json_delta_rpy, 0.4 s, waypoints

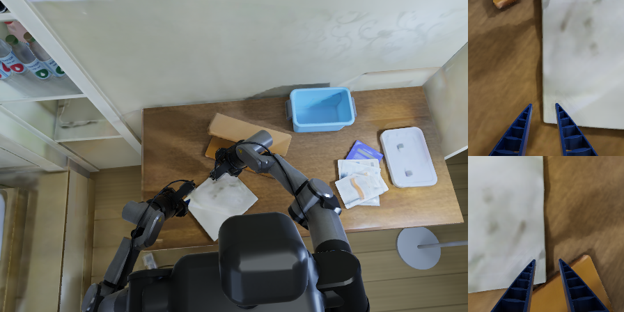R 438 50 37, 3 45 -89, 74 59 32, 32. L 326 196 32, 39 -36 -85, -78 -62 -9, 30. Camera 61 15 1290, 32 -2 -95, -9 -100 -1

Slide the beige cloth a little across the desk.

{"right": {"position": {"x": -1.5, "y": -2.2, "z": -10.5}, "rotation": {"roll": -0.3, "pitch": 0.0, "yaw": 0.1}}, "left": {"position": {"x": -1.9, "y": -0.8, "z": -9.2}, "rotation": {"roll": 0.0, "pitch": 0.2, "yaw": 0.0}}}
